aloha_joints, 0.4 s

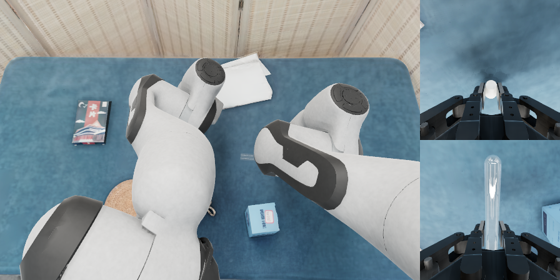R joints -4 12 10 -136 15 148 40, 508 -178 108, 1 17 -98, -100 4 0, 19. L joints -48 47 34 -101 -5 141 46, 649 118 36, 11 34 -93, -94 33 1, 17. Camera 234 -19 877, 38 3 -92, 5 -100 -1
[-0.833, 0.828, 0.600, -1.763, -0.092, 2.462, 0.810, 0.20, -0.078, 0.205, 0.174, -2.369, 0.261, 2.575, 0.698, 0.22]

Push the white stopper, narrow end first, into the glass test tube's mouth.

[-0.881, 0.856, 0.637, -1.772, -0.053, 2.485, 0.764, 0.42, -0.078, 0.205, 0.174, -2.369, 0.261, 2.575, 0.698, 0.00]
